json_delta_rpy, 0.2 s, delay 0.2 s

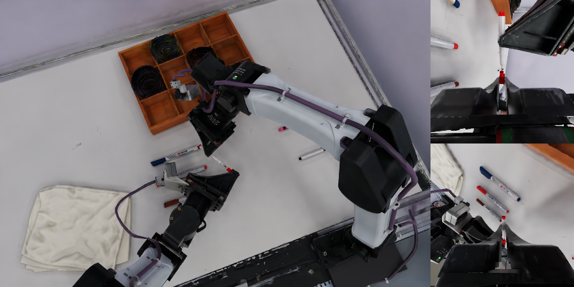R 326 -37 84, -8 52 -85, 44 -75 -50, 8. L 244 -67 78, 64 -72 -28, 15 -24 96, 12. Camera 152 4 755, 26 -9 -96, -34 -94 0

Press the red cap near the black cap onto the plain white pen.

{"right": {"grip": 0.00}, "left": {"position": {"x": 0.4, "y": -0.1, "z": 0.1}, "grip": 0.00}}
